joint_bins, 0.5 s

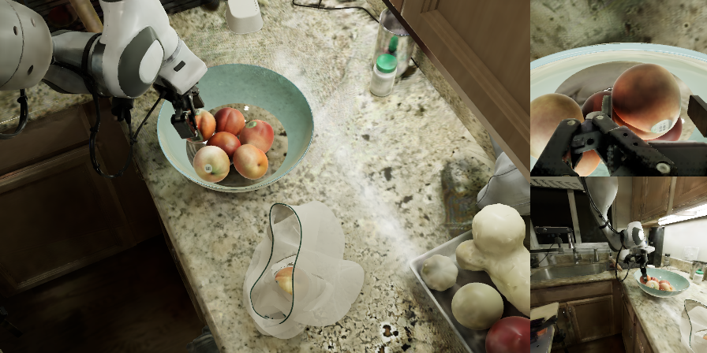R joints 7 28 3 -110 -25 145 71, 655 93 70, 18 -18 -97, 66 75 -2, 76. Camera 257 -536 1067, 35 39 -85, 74 -67 0

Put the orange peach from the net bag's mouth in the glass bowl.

129 94 136 127 142 95 120 254
